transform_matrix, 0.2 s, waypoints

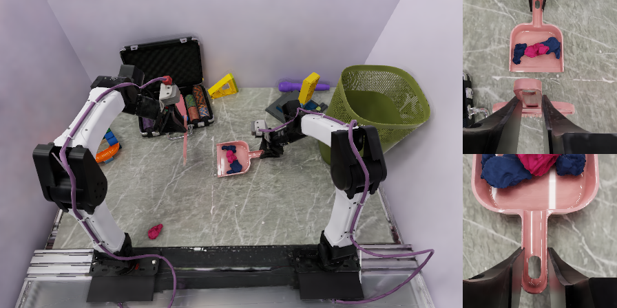R 366 -130 53, 0 74 -68, 100 4 5, 26. L 361 130 228, 3 -90 -44, -100 -4 1, 22. Camera -124 7 858, 52 -3 -86, -2 -100 2
right matrix: -0.058 0.998 0.004 0.366 0.676 0.036 0.736 -0.130 0.735 0.045 -0.677 0.053; gripper: 0.026
left matrix: 0.029 -0.999 0.032 0.361 -0.443 -0.041 -0.895 0.130 0.896 0.012 -0.444 0.228; gripper: 0.022

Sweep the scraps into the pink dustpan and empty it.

right gripper: 0.000
left matrix: 0.019 -0.999 0.027 0.360 -0.420 -0.033 -0.907 0.129 0.907 0.005 -0.421 0.236; gripper: 0.000
